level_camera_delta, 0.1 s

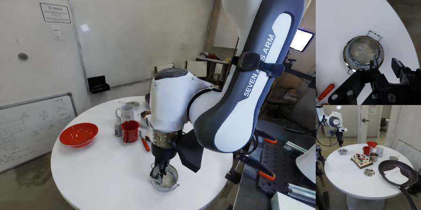R 32 414 289, 1 100 0, -40 0 -92, 34. Camera 498, 2 47 88, 100 -5 0

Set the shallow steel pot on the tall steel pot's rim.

R494538499500500501501
